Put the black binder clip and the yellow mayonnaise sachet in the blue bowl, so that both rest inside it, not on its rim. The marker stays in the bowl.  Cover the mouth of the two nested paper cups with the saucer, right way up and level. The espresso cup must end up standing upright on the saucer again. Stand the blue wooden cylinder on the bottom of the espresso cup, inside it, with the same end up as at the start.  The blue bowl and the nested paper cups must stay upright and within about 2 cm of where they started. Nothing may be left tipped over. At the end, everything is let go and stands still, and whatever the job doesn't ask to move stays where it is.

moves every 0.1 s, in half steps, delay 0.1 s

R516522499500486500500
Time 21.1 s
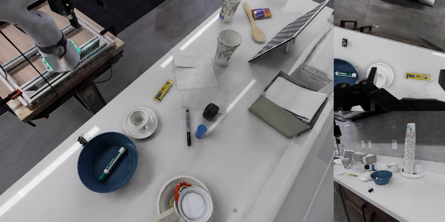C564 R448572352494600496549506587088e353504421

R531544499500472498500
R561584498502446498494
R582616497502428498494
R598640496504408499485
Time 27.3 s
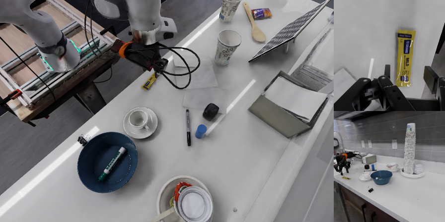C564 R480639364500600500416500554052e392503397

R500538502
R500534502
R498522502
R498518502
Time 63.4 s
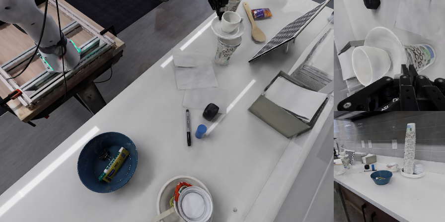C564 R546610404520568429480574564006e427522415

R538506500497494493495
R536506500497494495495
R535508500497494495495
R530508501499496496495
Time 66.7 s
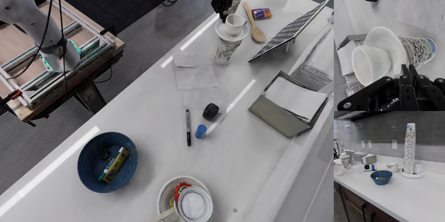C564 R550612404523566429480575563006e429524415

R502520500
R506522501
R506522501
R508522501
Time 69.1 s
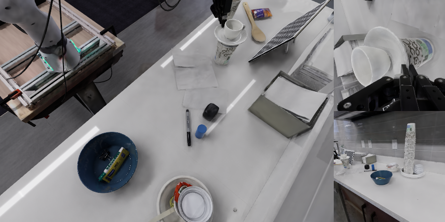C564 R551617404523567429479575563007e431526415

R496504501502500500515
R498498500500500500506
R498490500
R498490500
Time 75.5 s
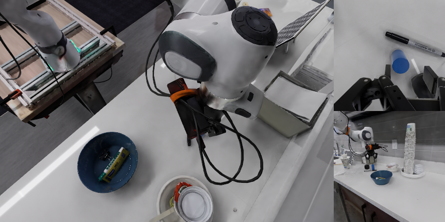C564 R522628306498600501469499595051e424532365

R512542492
R512532492
R512528492
R512526492
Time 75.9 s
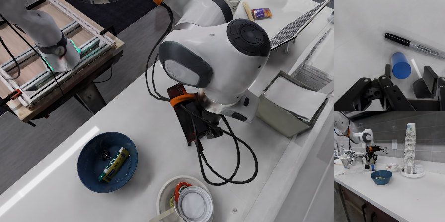C564 R522632306498600501469498595051e425533365

R512528492
R512530492
R512530490
R512524490
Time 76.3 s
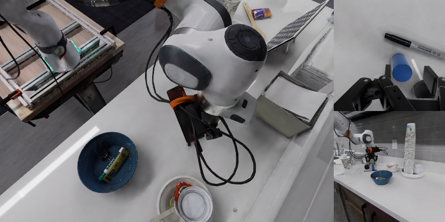C564 R522635306498600501469498595051e425534365

R512518490
R512514492
R512512492
R509510493
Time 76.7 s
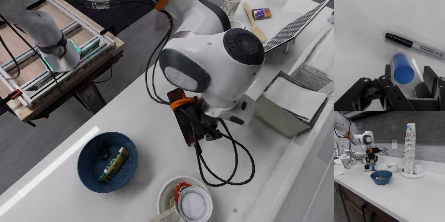C564 R523636306499600501469499595051e425535364

R507508495
R503504496
hold
hold
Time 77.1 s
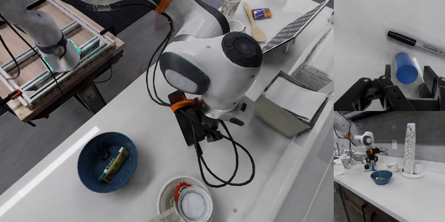C564 R524637305500600501469500595051e426535364

hold
hold
hold
hold
hold
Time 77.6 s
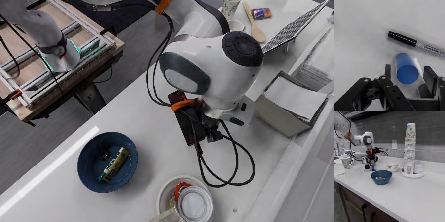C564 R524637305500600500469500595051e426535364

R500498498500500500460
R500498500500500498460
R500498500500500498460
R500498500500500500462
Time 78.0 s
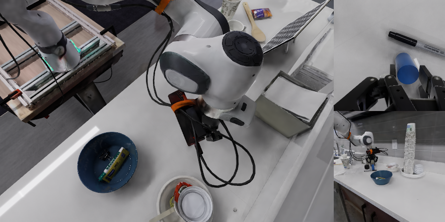C564 R524637305500600500469500595034e426535364

R498500500502500500471
R498500500502500500471
R498500500502500500471
R500500502
R500498502
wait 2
R500482502
R500464502
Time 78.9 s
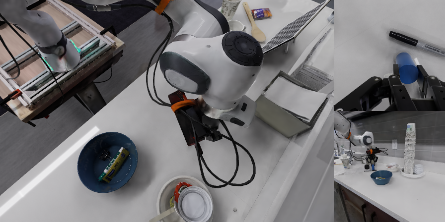C564 R524637305500600499469501595030e426535364

R500448502
R499436504
R497430508
R498432510
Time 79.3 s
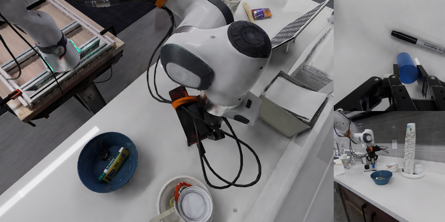C564 R524631304500600499469501595030e425534365

R498452512
R500472512
R500490512
R500498512
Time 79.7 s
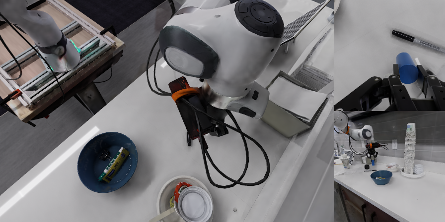C564 R524623304499600498470501595030e424532366

R502500512
R502500512
R502500511
R501500508
hold
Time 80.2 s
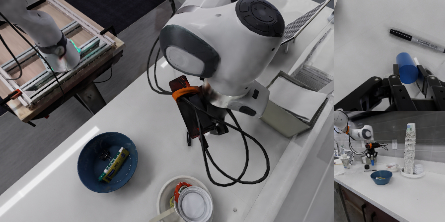C564 R524623305499600499470500595030e424532366

hold
hold
hold
hold
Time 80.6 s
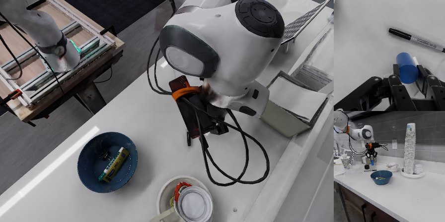C564 R524623305500600500469500595030e424532366

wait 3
R498476500
R498452500
R500406502
R503368505
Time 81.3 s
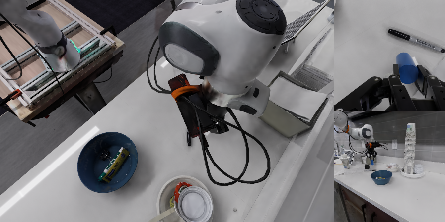C564 R523619305499600501469499595030e423530366

R512346524
R521340542
R536364577
R548392603
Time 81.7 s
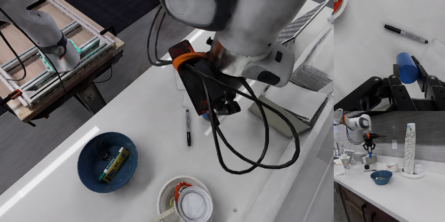C564 R524599310500600501468499595030e421527369

R560434630
R563464642496506501490
R562488648496506501490
R561500646496506501490
